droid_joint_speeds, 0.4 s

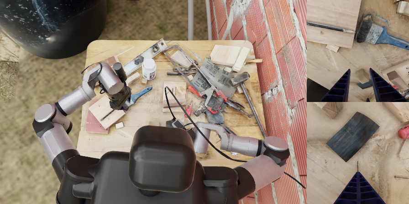R joints -41 -62 69 -134 -40 72 -52, 231 -154 51, 17 18 -97, 72 -70 0, 2. L joints -54 50 -44 -96 75 91 -20, 361 146 127, -7 -13 -99, 86 -50 1, 41. Camera 15 -2 1302, 30 1 -95, 7 -100 1

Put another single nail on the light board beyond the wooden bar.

[-0.25, 0.14, -0.27, 0.24, -0.36, 0.21, 0.24, 1.00, 0.00, 0.00, 0.00, 0.00, 0.00, 0.00, 0.00, 0.60]
